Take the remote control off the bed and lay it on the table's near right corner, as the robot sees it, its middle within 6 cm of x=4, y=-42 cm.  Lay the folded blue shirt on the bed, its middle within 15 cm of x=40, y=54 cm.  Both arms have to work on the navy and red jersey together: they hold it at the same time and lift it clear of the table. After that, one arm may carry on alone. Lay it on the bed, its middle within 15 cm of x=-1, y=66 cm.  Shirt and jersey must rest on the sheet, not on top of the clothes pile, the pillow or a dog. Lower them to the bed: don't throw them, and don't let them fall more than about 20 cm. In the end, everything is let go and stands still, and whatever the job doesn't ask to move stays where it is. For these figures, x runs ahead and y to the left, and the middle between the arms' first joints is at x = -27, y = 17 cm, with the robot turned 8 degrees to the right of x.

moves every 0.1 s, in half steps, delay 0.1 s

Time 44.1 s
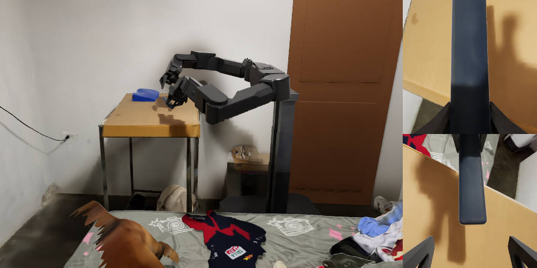C519 R450605730483562423416450479070e509568820 L454615694447572545585548523035e512586601

L493494513498504504490
L495494514496506504490
L495494512
L493492507
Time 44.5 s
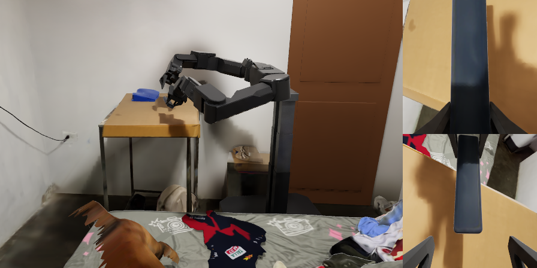C519 R450605730483562423416450479070e509568820 L453615697448572546585549520035e510586603

L496494502
L494494497
L494494495
L494494495
L496492496
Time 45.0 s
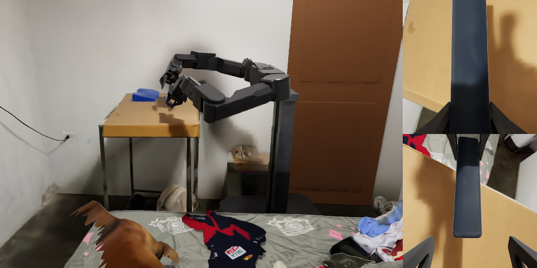C519 R450605730483562423416450479070e509568820 L453615698448572546585549520035e510585604

L496494498
L498498498
hold
hold
